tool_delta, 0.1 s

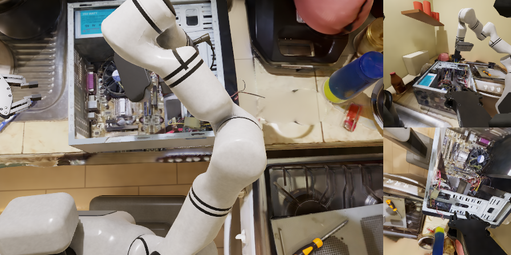R 29 704 249, 28 95 12, -35 -1 94, 35. L -314 654 190, 86 44 28, 31 0 -95, 23. Camera 928, 1 98 18, 100 -1 0

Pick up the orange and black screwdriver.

R470485495496523524510 L500500500500500500501
